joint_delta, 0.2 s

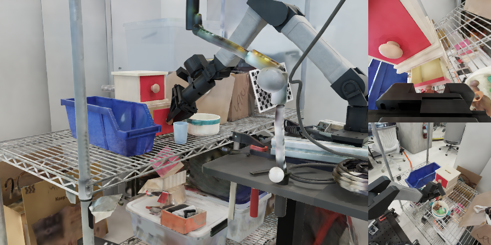R joints 2 137 87 11 -9 30, 576 67 58, 76 18 -62, -18 -86 -48, 22. Camera -223 885 283, 66 -73 -20, -74 -67 0

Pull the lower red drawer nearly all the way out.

R483476537396432462496
